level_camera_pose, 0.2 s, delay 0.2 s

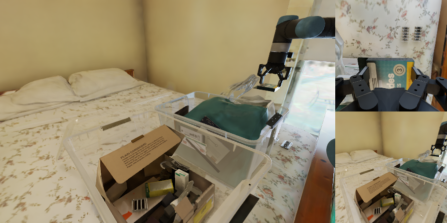R 523 226 813, -5 100 -5, 68 0 -74, 70. Camera 561, 0 42 91, 100 1 0
R631557453495600495568500426070

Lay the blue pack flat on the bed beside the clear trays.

R646559452492600496568502426069
